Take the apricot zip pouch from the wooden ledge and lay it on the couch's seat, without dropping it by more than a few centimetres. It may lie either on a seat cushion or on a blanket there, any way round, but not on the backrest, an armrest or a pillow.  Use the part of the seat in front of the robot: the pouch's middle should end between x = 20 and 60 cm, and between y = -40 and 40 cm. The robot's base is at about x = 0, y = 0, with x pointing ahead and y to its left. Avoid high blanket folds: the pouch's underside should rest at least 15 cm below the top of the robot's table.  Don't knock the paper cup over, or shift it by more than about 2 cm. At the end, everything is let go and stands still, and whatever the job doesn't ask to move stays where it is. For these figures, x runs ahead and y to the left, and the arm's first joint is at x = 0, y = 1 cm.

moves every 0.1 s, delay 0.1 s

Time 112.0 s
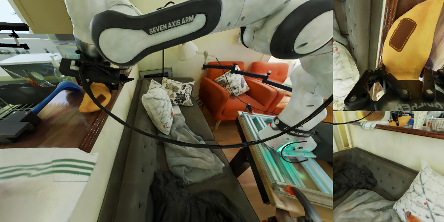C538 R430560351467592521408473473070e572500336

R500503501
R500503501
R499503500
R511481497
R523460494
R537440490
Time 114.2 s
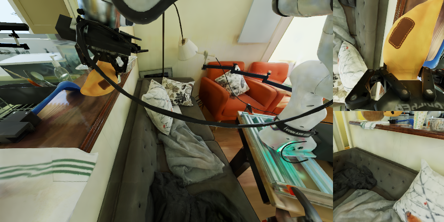C538 R444540348468593520407474474066e585479334

R496499501
R496499500
R496500500
R496500500
R497500500
R497500500
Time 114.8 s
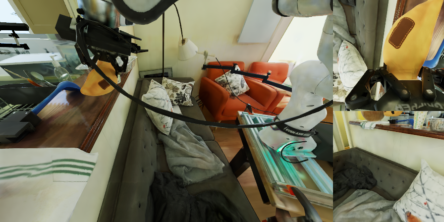C538 R443540348468592521407474473066e585479334

R498501500
hold
hold
hold
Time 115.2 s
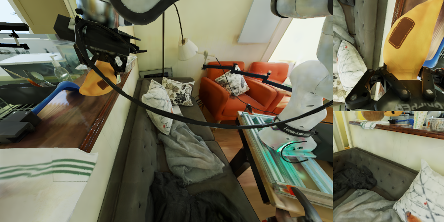C538 R442540348468592521407474473065e585480334

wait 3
R516502502
R531505503500501499490
R546508504499501498490
R544505503
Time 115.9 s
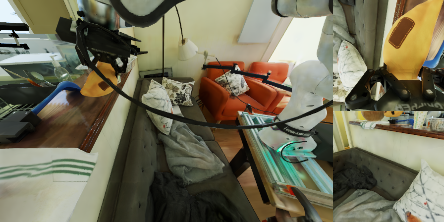C538 R445542349468592522407474474065e586478334

R551508502499502497490
R555511501499504497490
R559517501500505496490
R550514500500503497490
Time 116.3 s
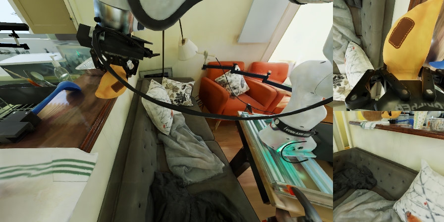C538 R454544350472593522405477477065e592472335

R550517500499503497490
R551520500499504497490
R555524501499505497490
R546519500499503498490
